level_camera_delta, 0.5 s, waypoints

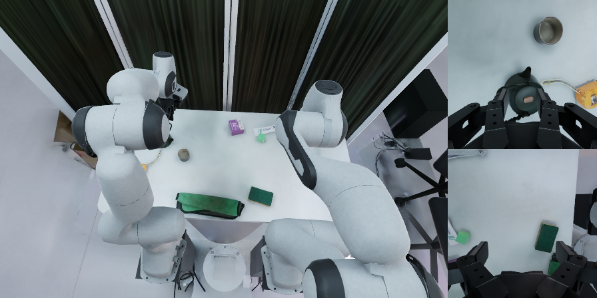R 287 829 458, 1 100 -2, -7 -2 -100, 85. L -242 988 693, -7 97 -24, -30 -25 -92, 36. Camera 1141, 1 88 48, 100 -2 0

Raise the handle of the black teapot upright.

L480516542492502503501
